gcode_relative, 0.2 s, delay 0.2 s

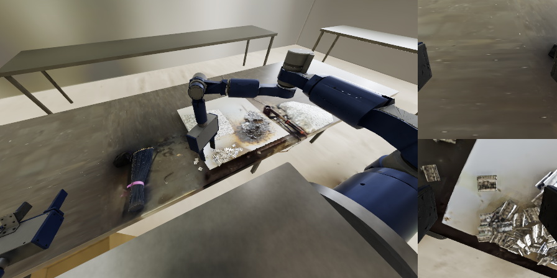R 440 -177 71, -12 -7 -99, 52 -85 0, 75. L 450 398 135, 93 0 -36, -1 -100 -1, 86. Base. Head -25 50. Camera 114 -28 594, 58 -28 -76, -42 -91 0

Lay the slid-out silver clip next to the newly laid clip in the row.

T1 G91 G1 X-0.3 Y1.9 Z-1.5 A1.3 B-2.1 C0.0 S85.8
